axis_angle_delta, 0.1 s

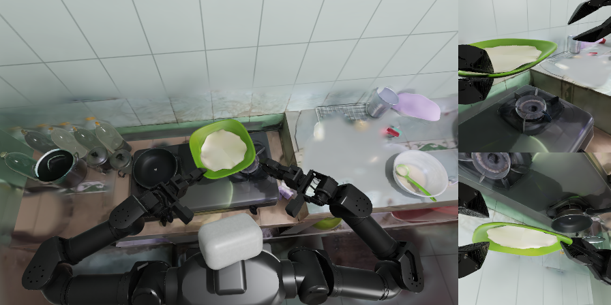R 397 -152 482, 58 70 -42, 26 33 91, 35. L 400 79 438, 57 -69 -45, -31 33 -89, 3. Camera 41 -1 1406, 41 -2 -91, -6 -100 0

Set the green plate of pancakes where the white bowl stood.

right position: 0.4 0.6 -0.8; rotation: -0.99 0.10 -0.01 0.4; gripper: 3.6
left gripper: 0.0
